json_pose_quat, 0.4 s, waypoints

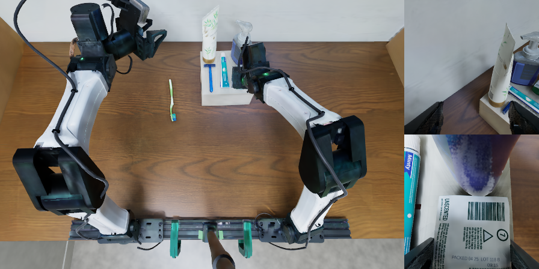R 511 -120 123, 62 2 -78, 4 -100 0, 53. L 533 155 314, 71 -65 -28, -68 -74 -1, 53. Camera 62 31 792, 32 0 -95, 0 -100 0
{"right": {"position": [0.511, -0.120, 0.123], "rotation": [0.006, -0.943, -0.016, -0.331], "gripper": 0.053}, "left": {"position": [0.533, 0.155, 0.314], "rotation": [0.215, 0.744, -0.292, 0.561], "gripper": 0.053}}

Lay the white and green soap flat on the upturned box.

{"right": {"position": [0.510, -0.121, 0.116], "rotation": [0.006, -0.946, -0.023, -0.324], "gripper": 0.043}, "left": {"position": [0.534, 0.155, 0.313], "rotation": [0.216, 0.747, -0.290, 0.558], "gripper": 0.054}}
